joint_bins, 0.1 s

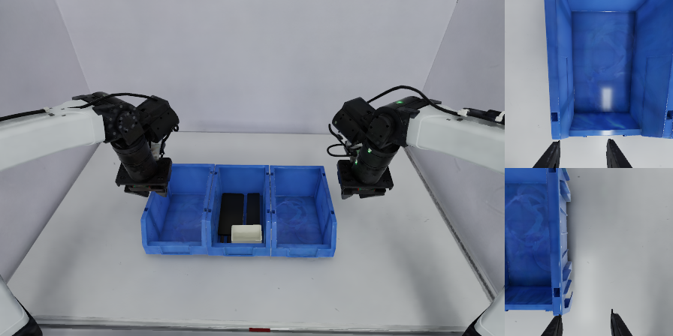R joints 33 96 84 -65 8 32, 310 -227 175, 25 1 -97, 1 -100 0, 39. L joints -34 97 85 -66 -8 -34, 308 220 177, 25 0 -97, 0 -100 0, 39. Camera -179 -6 675, 76 1 -66, 2 -100 0

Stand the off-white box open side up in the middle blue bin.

done
